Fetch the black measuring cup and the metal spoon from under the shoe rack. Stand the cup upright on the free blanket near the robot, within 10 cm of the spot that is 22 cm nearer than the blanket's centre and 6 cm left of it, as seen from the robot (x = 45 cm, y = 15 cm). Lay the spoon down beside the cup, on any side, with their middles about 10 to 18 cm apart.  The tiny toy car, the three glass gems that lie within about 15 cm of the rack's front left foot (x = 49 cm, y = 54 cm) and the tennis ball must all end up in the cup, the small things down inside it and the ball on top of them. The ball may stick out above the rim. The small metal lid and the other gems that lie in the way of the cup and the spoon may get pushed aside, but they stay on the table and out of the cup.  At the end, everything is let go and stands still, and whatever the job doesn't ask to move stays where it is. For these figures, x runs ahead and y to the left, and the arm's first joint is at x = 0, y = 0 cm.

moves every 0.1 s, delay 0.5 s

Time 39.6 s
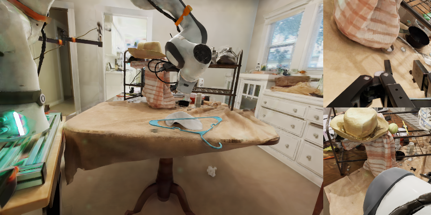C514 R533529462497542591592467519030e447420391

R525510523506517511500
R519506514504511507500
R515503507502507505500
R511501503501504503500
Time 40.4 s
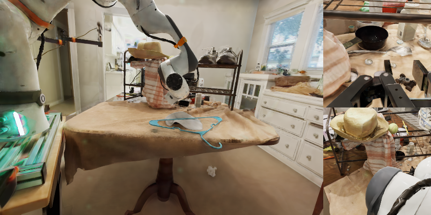C514 R547540483531532590595498468030e452431400

R503500503
R501501502
hold
hold
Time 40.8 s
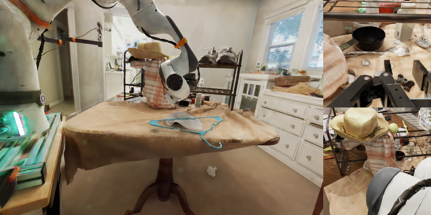C514 R548540483532532589594500466030e453431400

hold
hold
hold
hold
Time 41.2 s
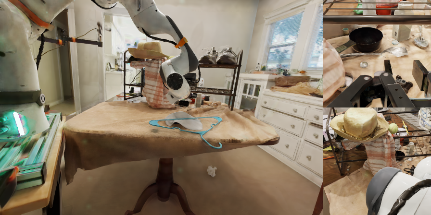C514 R549540484533532589594500465030e453432400

R503501510501500500500
R506504520502500500500
R511508535504501500500
R515514547505502500500
R518518556505502500500
R521520559505502500500
R523520560506502500500
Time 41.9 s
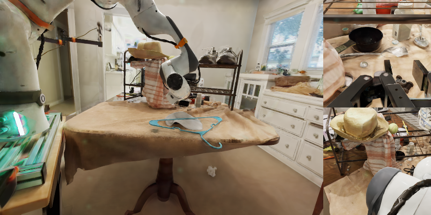C514 R550540485533531589594501465030e453434401

R525519559506503500500
R525517553506503500500
R524516549506503500500
R523514544506503499500
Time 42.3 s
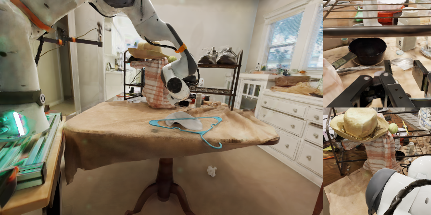C514 R552543500535527590593503463030e455442407

R522512540505503499500
R520510534505503499500
R518508529504502499500
R515505519503502499500
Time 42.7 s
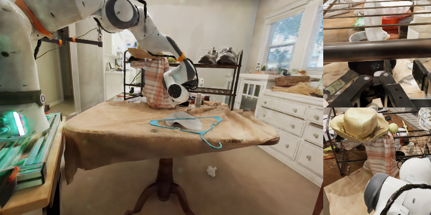C514 R556548516536523590592505462030e456456414

R512503510502501498500
R510501503
R508499500
R507498499
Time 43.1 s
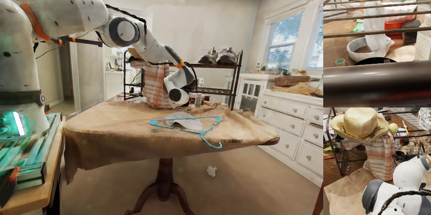C514 R559551527538520590592507460030e456469418

R506498498
R504499498
R502501498
R501502498
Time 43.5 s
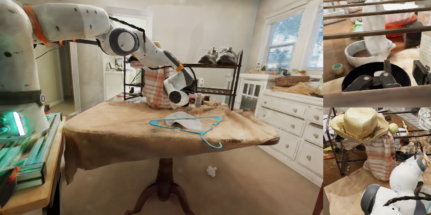C514 R560552530539518590591507460030e455476420

R500502498
hold
hold
hold
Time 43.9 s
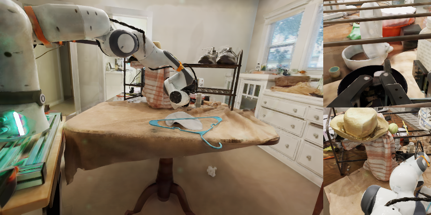C514 R562551530539517590591507459030e455477419

hold
hold
hold
hold
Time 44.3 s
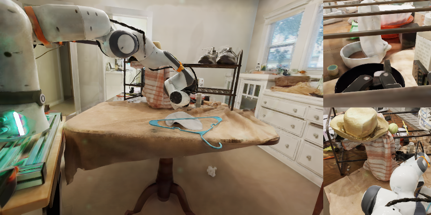C514 R562552530539518590591506459030e455477419

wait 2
R499501501498501502500
R500504501495501503500
R500507502492502504500
R500509502489502505500
R500510503489503504500
R499510503490503504500
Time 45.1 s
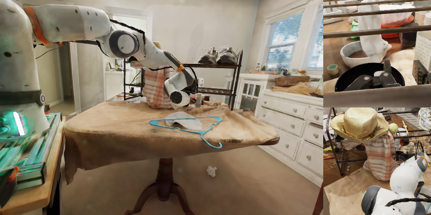C514 R562552530539518590591507459030e455477419

R500508503493502502500
R501507501495502501500
R502506500497502500470
R502506499498502500470
